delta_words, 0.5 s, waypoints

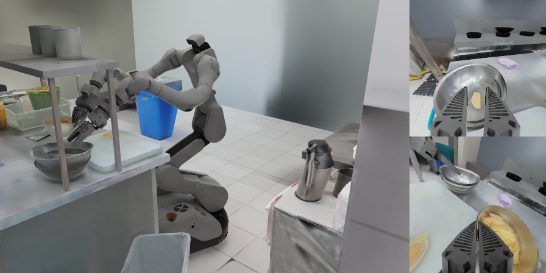R -662 571 1739, -26 62 -74, -96 -27 11, 3. L -562 544 1437, -67 58 -47, -58 -1 81, 53. Base. Camera 683, 0 34 94, 100 0 0

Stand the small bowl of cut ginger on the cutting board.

R right 108 up 10 near 49 ccw 5 close 3 L right 82 up 43 away 56 tipnear 8 cw 9 tipleft 12 open 1 B500500500
